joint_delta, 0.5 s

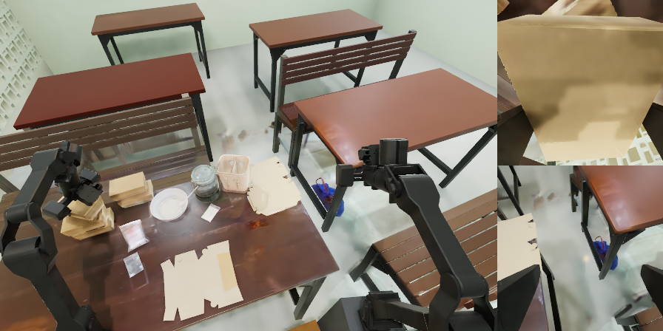R joints -1 70 74 -44 0 0, 354 -407 275, 76 -1 -65, -2 -100 -1, 86. L joints 11 116 111 -79 -19 120, 392 531 153, 3 33 -94, -95 31 8, 80. Camera -111 -55 854, 67 -2 -75, -6 -100 -3

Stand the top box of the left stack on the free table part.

R500500500500500500501 L562356319455531251497
